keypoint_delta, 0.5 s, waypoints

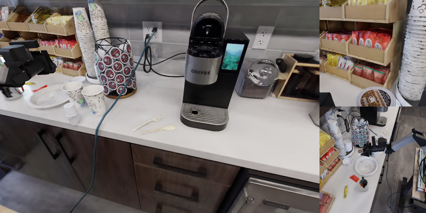R -537 293 739, -11 3 99, 99 -2 11, 32. Camera 453, 0 59 81, 100 0 0

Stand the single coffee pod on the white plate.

R470591508512511501502514497
